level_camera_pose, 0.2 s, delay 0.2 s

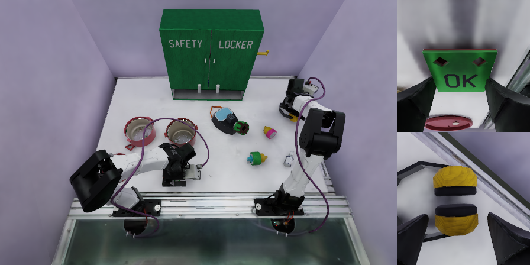R 514 790 567, 67 66 34, 59 -20 -78, 81. L -142 836 238, -1 100 -1, 0 -1 -100, 67. Camera 850, 0 87 49, 100 0 0
R629697392567566534559480422081 L465709309499600499500499400067

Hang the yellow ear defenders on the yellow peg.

R629703391565569532561478424081 L465709310500600500500500400027
